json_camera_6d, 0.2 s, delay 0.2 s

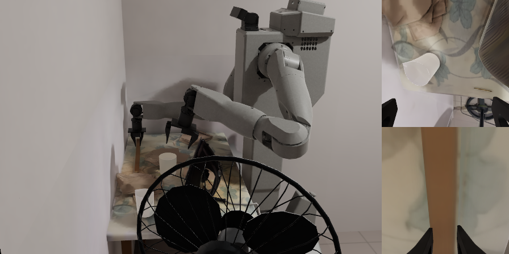R -309 100 2266, 1 95 32, -99 4 -10, 22. L -52 68 1595, -28 88 37, 96 26 9, 89. Camera 893, 0 -94 -34
{"right": {"position": [-0.309, 0.100, 2.266], "rotation": [0.104, 0.313, -0.944, -0.995, 0.038, -0.097], "gripper": 0.022}, "left": {"position": [-0.052, 0.068, 1.595], "rotation": [0.017, -0.386, 0.923, 0.961, 0.262, 0.092], "gripper": 0.089}}

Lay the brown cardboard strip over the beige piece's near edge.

{"right": {"position": [-0.295, 0.069, 2.259], "rotation": [0.099, 0.312, -0.945, -0.992, -0.044, -0.118], "gripper": 0.000}, "left": {"position": [-0.029, 0.102, 1.542], "rotation": [0.085, -0.514, 0.853, 0.967, 0.247, 0.053], "gripper": 0.089}}
